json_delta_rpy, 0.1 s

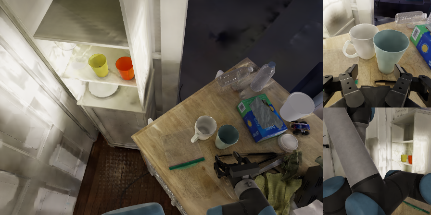R 419 -342 128, 81 14 -57, 18 -98 1, 66. Camera 196 -82 997, 45 0 -89, 0 -100 0

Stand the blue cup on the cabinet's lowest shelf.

{"arm": {"position": {"x": 1.0, "y": -8.2, "z": -7.2}, "rotation": {"roll": 0.3, "pitch": 0.2, "yaw": -0.1}, "grip": 1.00}}
